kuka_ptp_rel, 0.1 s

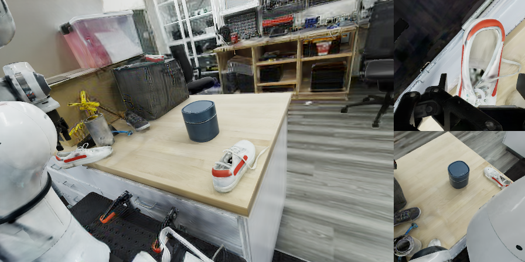R joints 32 22 29 -123 -15 142 118, 280 503 108, -2 3 -100, 75 67 1, 87. Camera -21 -418 431, 72 52 -47, 48 -85 -21

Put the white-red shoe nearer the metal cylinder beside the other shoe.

PTP_REL {A1 -0.08, A2 0.05, A3 0.09, A4 0.12, A5 -0.09, A6 -0.15, A7 0.14}
GRIP(87.2)
